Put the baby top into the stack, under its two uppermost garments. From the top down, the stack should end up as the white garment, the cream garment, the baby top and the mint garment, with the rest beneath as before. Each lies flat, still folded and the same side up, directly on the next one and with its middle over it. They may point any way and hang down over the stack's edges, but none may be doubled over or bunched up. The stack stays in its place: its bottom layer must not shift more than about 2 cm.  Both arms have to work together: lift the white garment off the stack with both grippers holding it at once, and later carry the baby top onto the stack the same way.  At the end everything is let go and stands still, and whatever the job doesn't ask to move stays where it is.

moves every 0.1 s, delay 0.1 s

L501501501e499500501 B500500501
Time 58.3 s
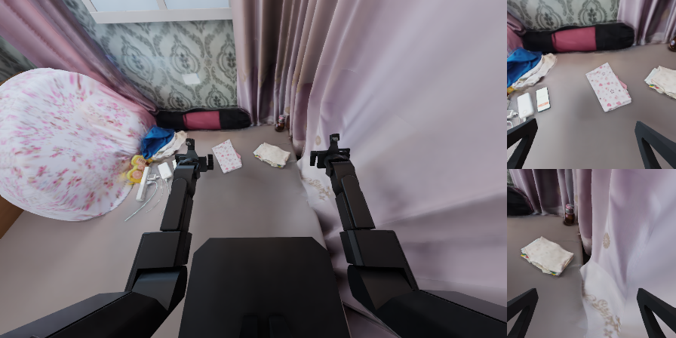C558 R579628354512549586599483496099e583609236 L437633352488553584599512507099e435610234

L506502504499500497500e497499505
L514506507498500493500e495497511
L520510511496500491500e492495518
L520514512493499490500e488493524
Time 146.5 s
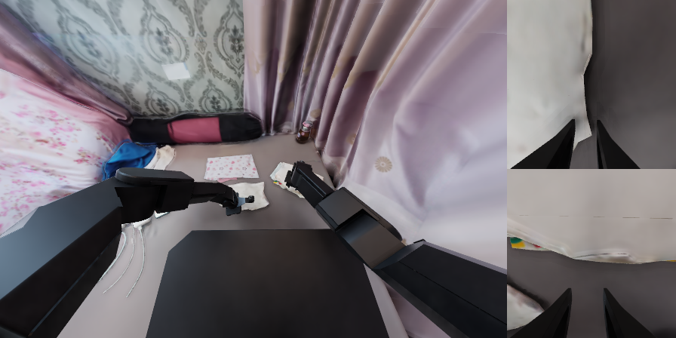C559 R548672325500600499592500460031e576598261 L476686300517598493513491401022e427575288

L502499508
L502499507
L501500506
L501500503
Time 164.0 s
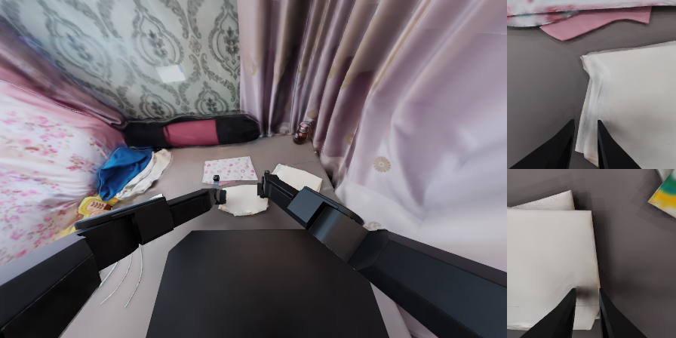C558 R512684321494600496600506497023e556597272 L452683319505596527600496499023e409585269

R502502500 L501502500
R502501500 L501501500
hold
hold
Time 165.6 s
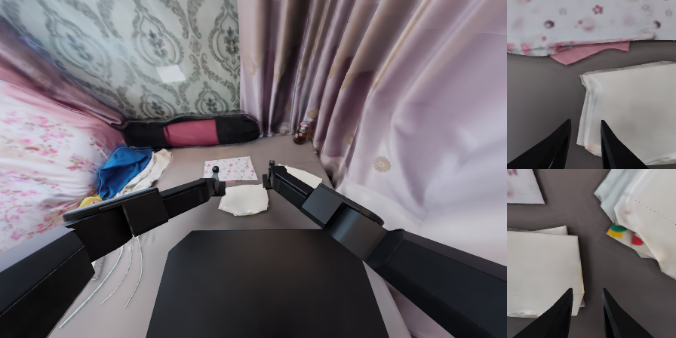C558 R519671330494599509600505504030e568595272 L452671327506596526600495498031e407580273

R517494538516494500500 L499495540
R517502532513495500500 L500501536
R521508528510496499500 L496503534502499501500
R521510519506499499500 L493503526
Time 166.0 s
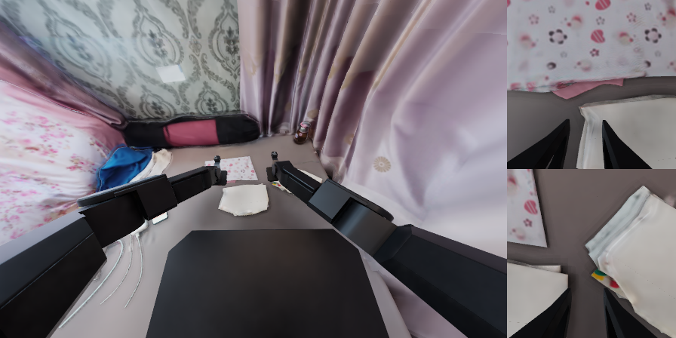C558 R523668344490595530599505516032e572593275 L454670340506596527600494497032e412577280

R518508514504500499500 L493502519
R509506506 L495500511
R505503502 L498498507
R502502501 L500498505
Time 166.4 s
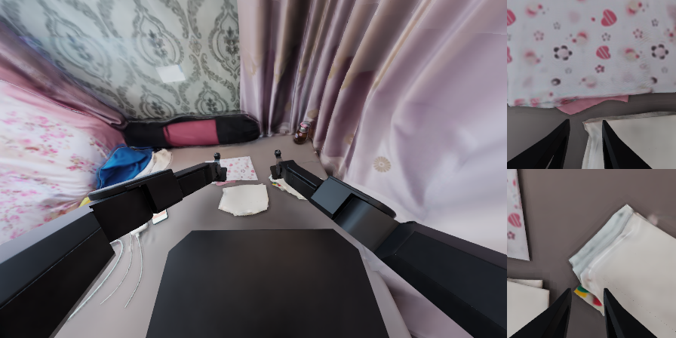C558 R528670349491593534598503518032e573592276 L452672345505596528600496498032e415577283

R502501501 L500498505
R502501501 L499498505
R501501501 L500497505
R501502501 L500498505
L500499503
hold
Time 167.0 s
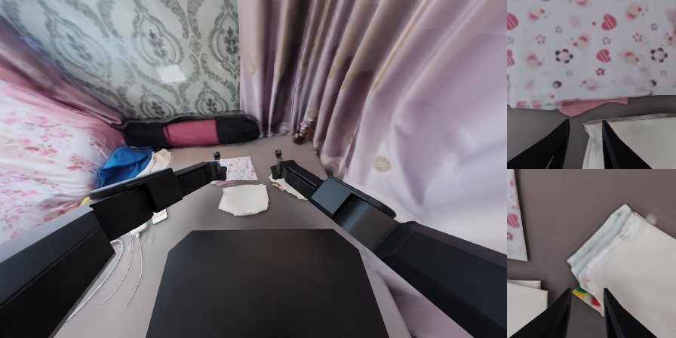C558 R529671349491593534598503518032e573592276 L452671346505596528600496498032e416577284

hold
R498500500
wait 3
B504504502
B508506505
B512509507
B515511508
B517512509
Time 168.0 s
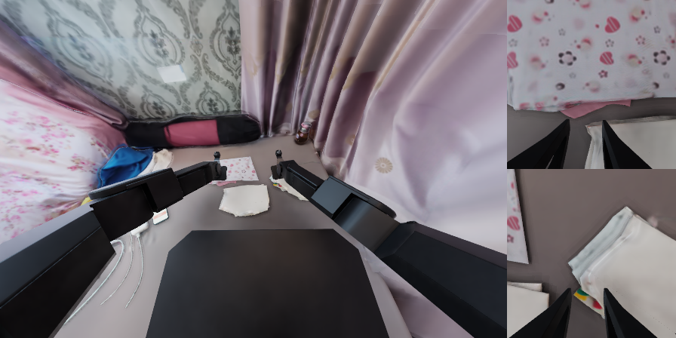C557 R531670352491594534598503519032e576591280 L454670348504596528600496499032e418576285

B517512509
B517511509
B517511508
B517511508
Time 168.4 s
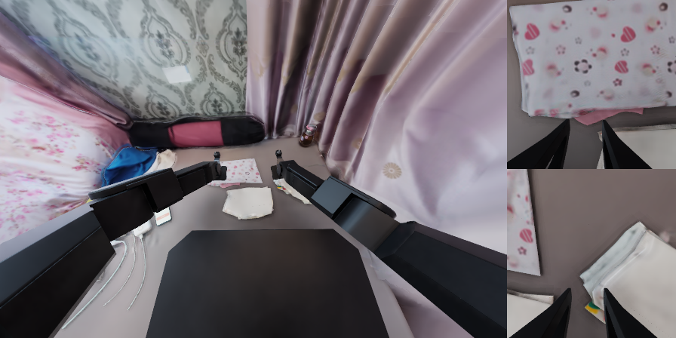C558 R530673350491594534598503518032e575593278 L452673346504596528600496499032e417578283

B517511508
B517511509
B517512509
B517512509
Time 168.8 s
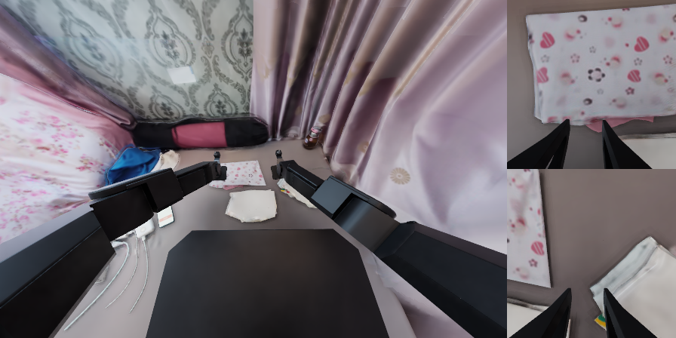C558 R531672352491594534598503519032e577593280 L454672347504596528600496500032e419578285

B517512509
B517511508
B517511508
B517511508
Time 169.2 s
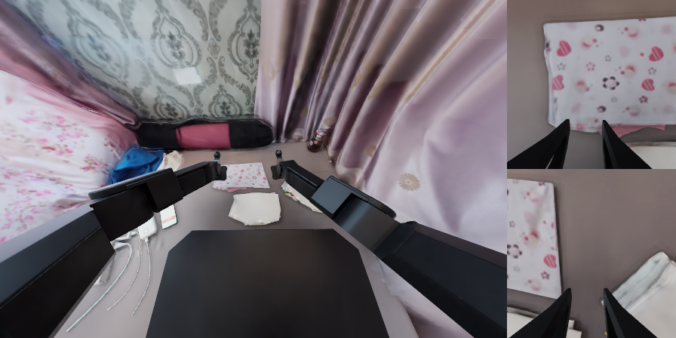C558 R529674348491594534598503519032e575595276 L452674344504596528600496500032e417580280

B517511509
B517511509
B517511509
B517511509
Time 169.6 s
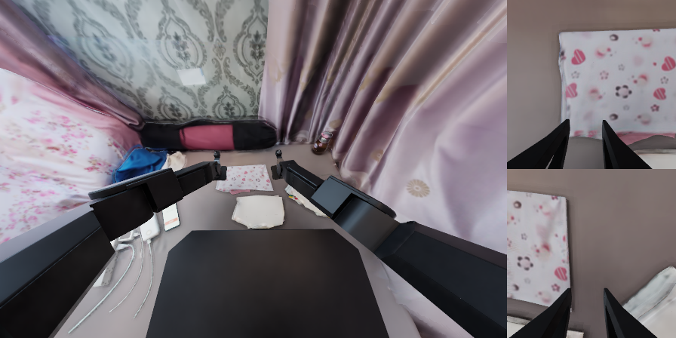C558 R526674352491594534598503519032e571595280 L449674348504596528600496499032e414580286

B517512508
B513509506
B509506503
B505504502
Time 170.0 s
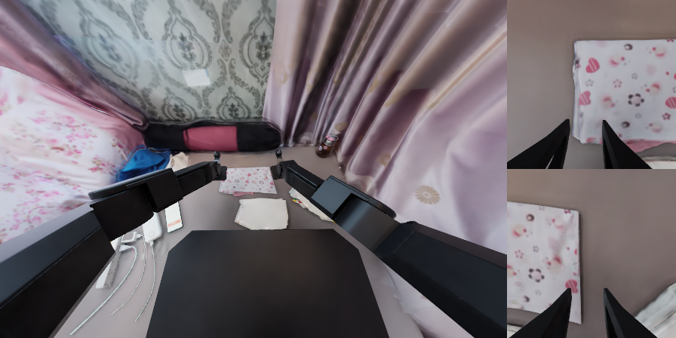C559 R529674348491594534598503518032e574595275 L452674344504596528600496499032e416580281

hold
hold
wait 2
R496513502504500500500 L499513501
R491525504507500501500 L497525502501499500500
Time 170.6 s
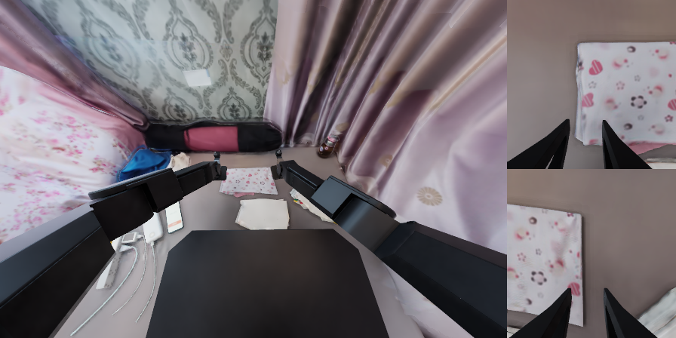C559 R529674348490593537598503519032e573595275 L452674344505596529600495498032e417580281

R491535499505500500500 L492534500500497501500
R490535497504500500500 L491536497499497501500
R496528497 L490531493498496502500
R502520499500502498500 L490524493498496502500
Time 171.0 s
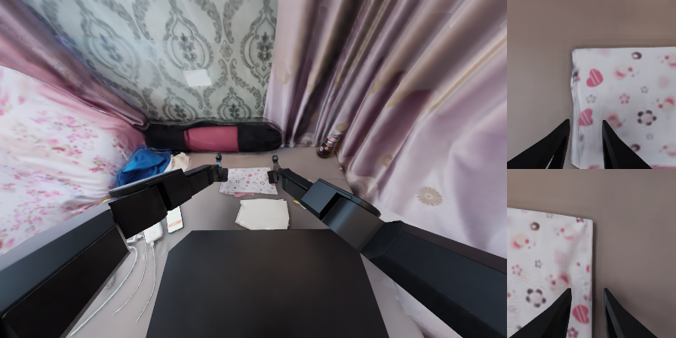C559 R524685349488588545598503520032e566596276 L452683346506595532600495498032e424583283

R503509504 L494516495
R501505502 L496512495
R499502502 L498508495
R498501503 L500507495
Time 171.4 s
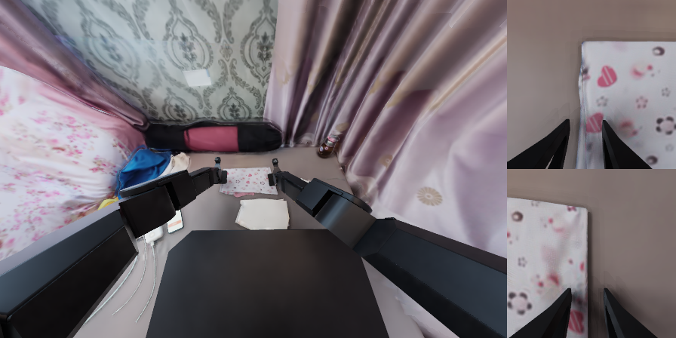C559 R526689348490588546598502519032e561595278 L450687346504595531600496500032e429584283

R496499504500500501494 L501506495499500500493
R496498504500500500494 L501505495499500500493
R497498503500500500489 L501505495499500500489
R496499503500499501492 L501505495499500500494
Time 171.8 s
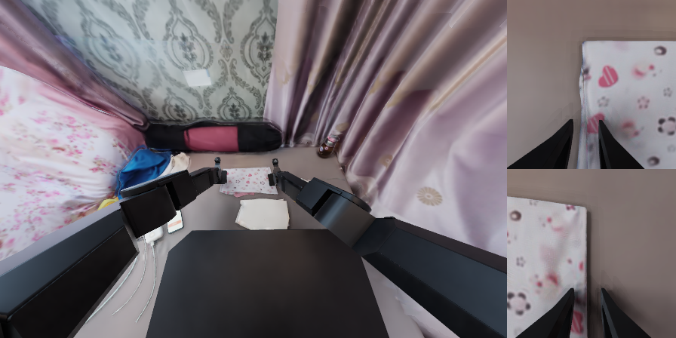C559 R526689349490588546598502519025e561595278 L450688346504595531600496500024e429584283

R497499503501500500489 L501504495499500500490
R500500501500500500493 L500503497500500500493
R500501499500499500484 L500501499500500500484
R502500500500500500488 L499501500500500500488
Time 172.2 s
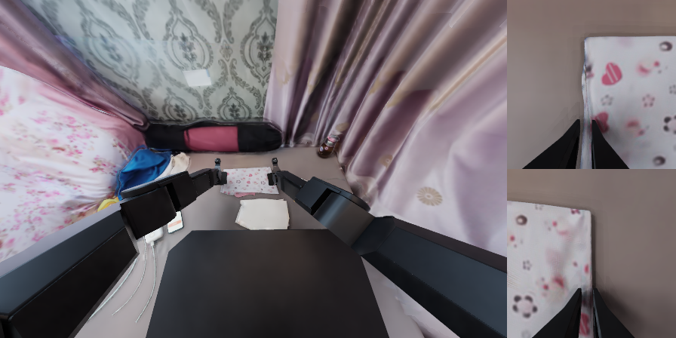C559 R525689349489588546598502519010e560595279 L450689345504595531600496500009e429585283

R503501500500500500492 L499500501500500500493
R504502499500500500492 L499500500500500500493
R504502500500500500492 L499500500500500500493
R504502500 L499500501
R503501500 L498501501
hold
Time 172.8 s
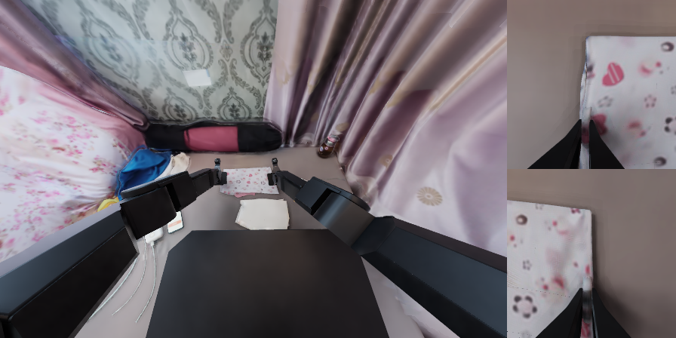C559 R525689349489588545598502519009e560595279 L450689345504595531600496501007e429585283

hold
R502502499
R502502499
R502502499
R502502499
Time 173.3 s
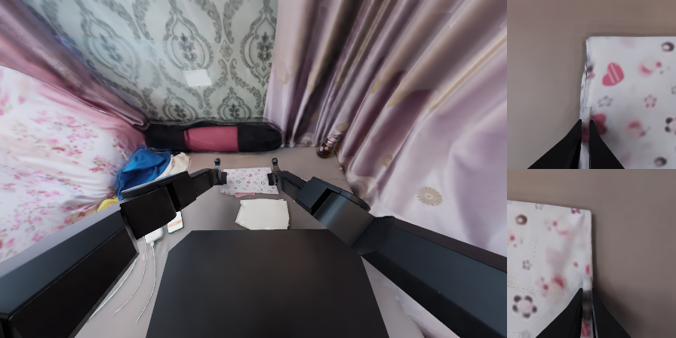C559 R525689349489588545598502519009e560595279 L449689345504595531600496501007e429585283

R502502499
R502501499
hold
hold
hold
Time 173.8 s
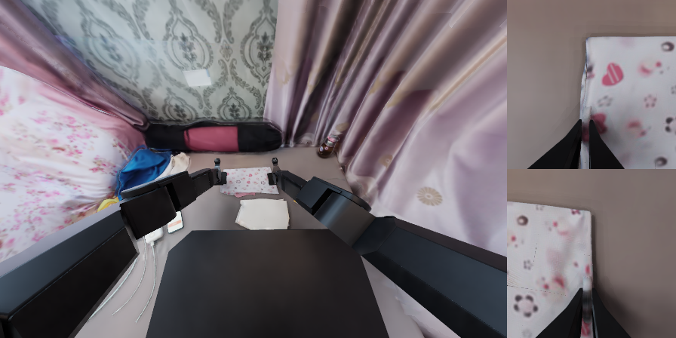C559 R525688349489588546598502520009e561595279 L449689345504595531600496501007e429585283

R500502499
R500502499
R500502499
R500502499
R500502499
R500502499
R500502499
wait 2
L500500499500500500514
L500499500500500500514
L503499500500500500523
L505500500500500499513
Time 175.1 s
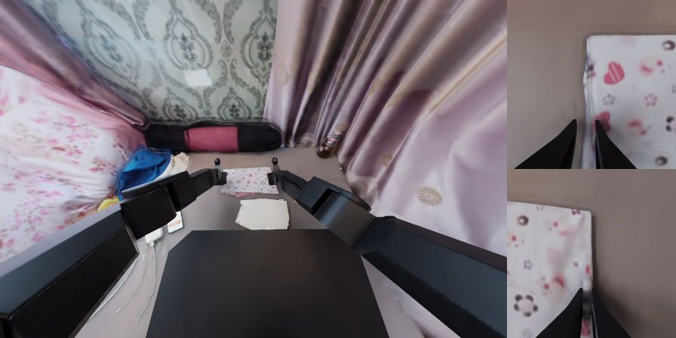C559 R525688349489588546598502520009e561595279 L449689345503595530600496501022e429585283

L506502500501501499507
L504503501
L504503500500501499495
L502502499499500500495
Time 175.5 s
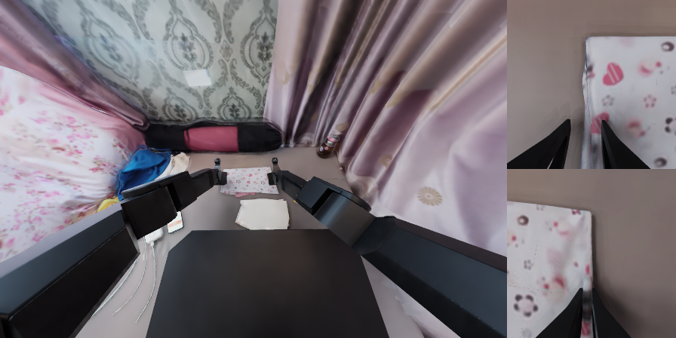C559 R525688349489588546598502520009e561595279 L450689345504595531600496501030e429585283

L499501500500500500490
L500501500500500500493
hold
hold
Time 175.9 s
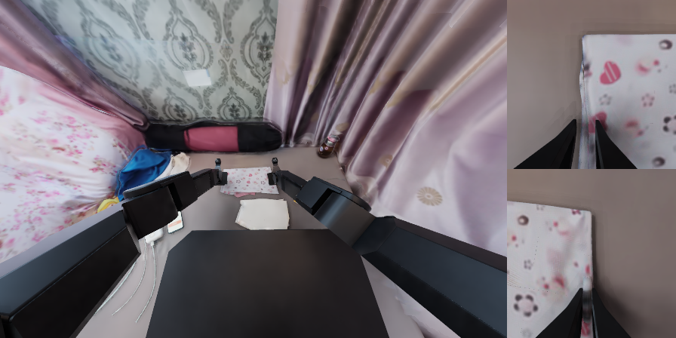C559 R525688349489588546598502520009e561595279 L450689345504595531600495500019e430585283

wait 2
L500501500500500500493
L500500500500500500493
L499500500500500500484
L499500500500500500488
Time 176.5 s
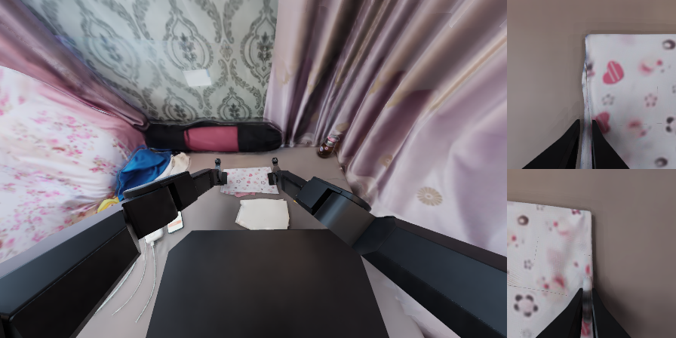C559 R525688350489588546598502519009e561595279 L450689345504595531600496501010e430585283

L498501499500500500492
L499501499500500500492
L500500500500500500492
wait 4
L502500501
L502500500
hold
L502500500
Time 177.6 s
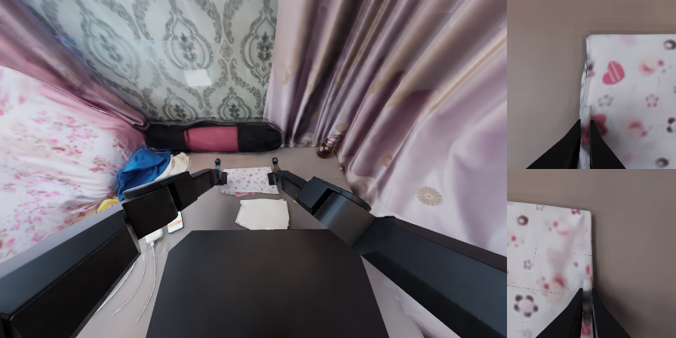C559 R526688350489588546598502519009e561595279 L450689345504595531600496501009e430585283

hold
hold
hold
R499498500 L502498500
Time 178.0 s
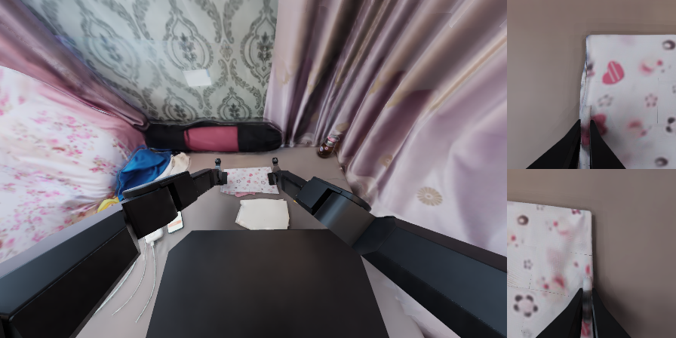C559 R526688350489588546598502519009e561595278 L450689345504595531600496501009e429585283

R497496500 L503494500
R492489500 L507488501
R491483501 L509485501
R489476503 L510479502
